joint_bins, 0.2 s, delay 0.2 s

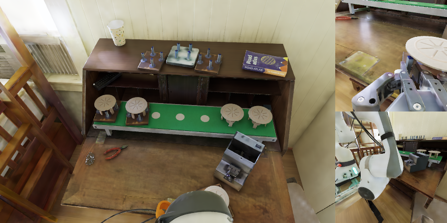R joints -88 34 -3 -136 70 98 8, 225 -332 27, 92 31 -24, 32 -95 3, 17. Camera -18 -202 947, 64 -1 -77, -6 -100 -4

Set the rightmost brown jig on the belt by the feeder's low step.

130 126 127 128 126 130 133 1
